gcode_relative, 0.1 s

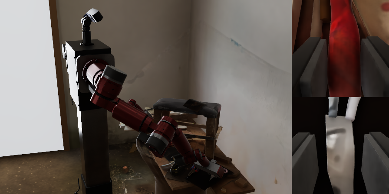R 536 -457 37, 58 35 -73, 48 -88 -4, 29. L 488 155 23, 61 -21 -77, -34 -94 -1, 20. Camera -342 -1652 997, 36 87 -34, 93 -38 0

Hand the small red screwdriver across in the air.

T1 G91 G1 X0.0 Y0.0 Z0.0 A0.0 B0.0 C0.0 S27.4
T2 G91 G1 X-1.4 Y0.7 Z6.1 A0.0 B0.0 C0.0 S10.0
